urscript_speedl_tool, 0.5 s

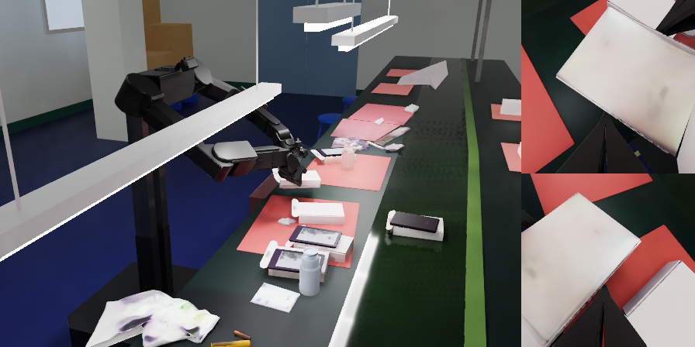R 156 732 1886, 42 81 41, 71 -1 -71, 0. L 147 736 2043, 34 82 -47, -81 0 -59, 0. Camera 821, 0 34 94, 100 0 0

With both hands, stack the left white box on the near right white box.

speedl(in_tool([-0.001, 0.001, 0.000, 0.00, 0.01, 0.00]), a=5) # right
rq_move(255) # right
speedl(in_tool([0.002, 0.000, 0.000, 0.00, 0.00, 0.00]), a=5) # left
rq_move(255) # left
